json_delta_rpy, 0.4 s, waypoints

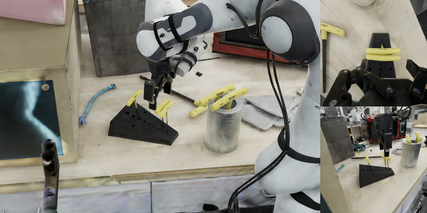R 422 275 131, -3 1 -100, -81 58 3, 87. Camera -706 421 996, 78 -10 -61, -13 -99 0

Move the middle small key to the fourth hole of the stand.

{"arm": {"position": {"x": 3.7, "y": -0.6, "z": -27.2}, "rotation": {"roll": 1.3, "pitch": 1.5, "yaw": -0.4}}}
